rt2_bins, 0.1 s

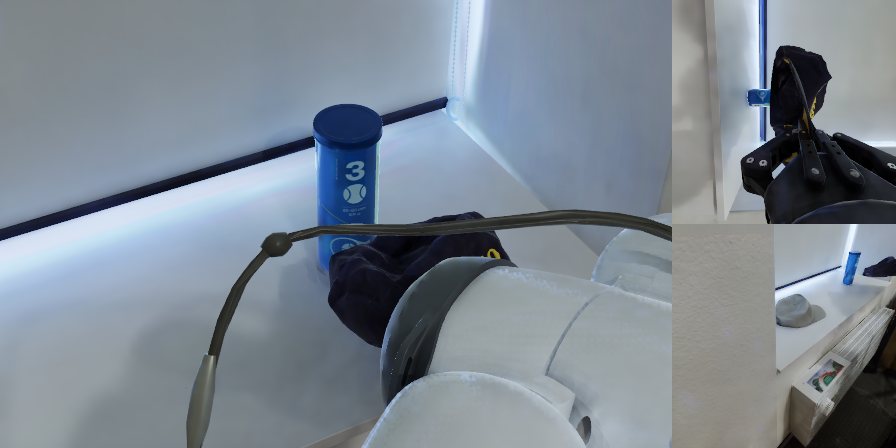R 545 -433 159, 92 38 5, -5 -2 100, 6. Camera -123 -2 919, 73 -24 -64, -32 -95 0

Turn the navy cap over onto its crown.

0 128 128 128 128 128 128 255
